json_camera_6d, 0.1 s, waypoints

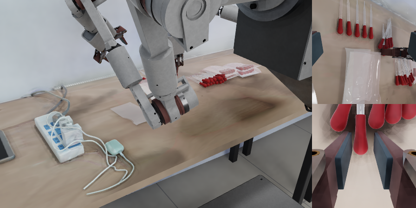R 66 -113 1280, -4 83 56, 86 -25 44, 22. L -136 -181 1085, 24 22 94, 63 -78 2, 77. Camera 569, -1 -86 -50
{"right": {"position": [0.066, -0.113, 1.280], "rotation": [-0.506, -0.504, 0.700, 0.861, -0.254, 0.440], "gripper": 0.022}, "left": {"position": [-0.136, -0.181, 1.085], "rotation": [-0.738, -0.590, 0.329, 0.630, -0.777, 0.020], "gripper": 0.077}}

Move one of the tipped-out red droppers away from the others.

{"right": {"position": [0.066, -0.109, 1.281], "rotation": [-0.499, -0.499, 0.709, 0.866, -0.250, 0.433], "gripper": 0.004}, "left": {"position": [-0.136, -0.182, 1.085], "rotation": [-0.736, -0.591, 0.331, 0.631, -0.776, 0.019], "gripper": 0.078}}
